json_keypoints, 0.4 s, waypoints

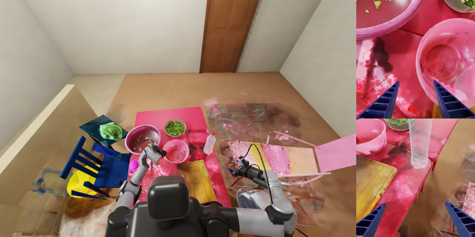R 339 -507 191, 69 42 -59, 51 -86 -1, 103. L 491 56 152, 44 -13 -89, 24 -94 25, 61. Camera -47 -60 1240, 66 -5 -75, -9 -100 -2
{"right": {"points": [255.9, -557.2, 261.6, 307.6, -454.1, 191.7, 370.6, -560.1, 190.6]}, "left": {"points": [437.8, 71.6, 258.0, 500.8, 17.9, 162.0, 481.6, 94.3, 141.2]}}

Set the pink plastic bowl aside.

{"left": {"points": [443.3, 64.0, 259.0, 506.1, 12.4, 162.1, 485.5, 86.6, 141.9]}}
